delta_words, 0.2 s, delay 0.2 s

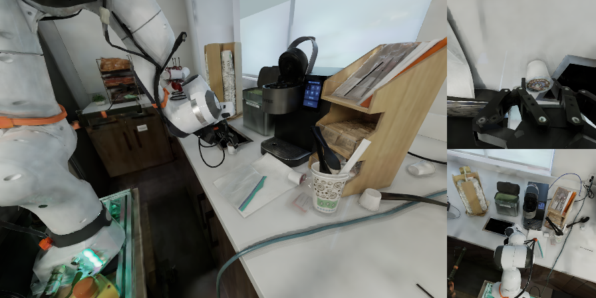R 10 377 706, 38 88 28, -58 -1 82, 49. Camera 423, -4 49 87, 100 8 0

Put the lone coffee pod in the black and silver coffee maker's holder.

R right 2 up 63 near 4 tipaway 0 close 40
